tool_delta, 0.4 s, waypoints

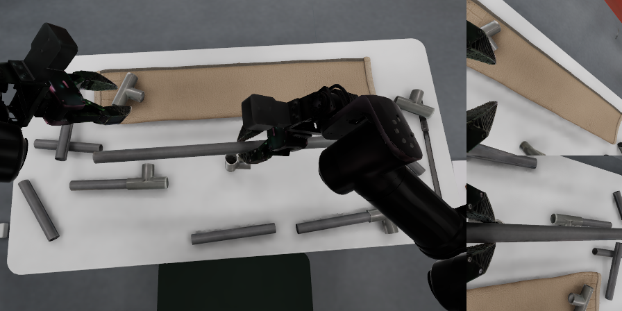R 38 671 171, -54 84 -4, -8 0 100, 27. L -217 613 259, 48 81 34, 59 -1 -81, 52. Camera 842, 3 97 22, 100 -3 0

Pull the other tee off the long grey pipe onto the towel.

R500500500500500500473 L541656542469493546501
